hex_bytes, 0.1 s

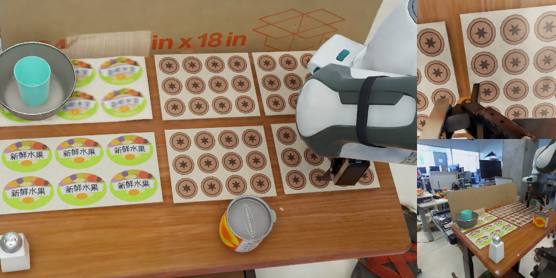R 336 843 419, -1 100 0, 9 0 -100, 87. Camera 861, 17 88 44, 98 -19 0

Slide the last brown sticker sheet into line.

7A981E6EF800800800014
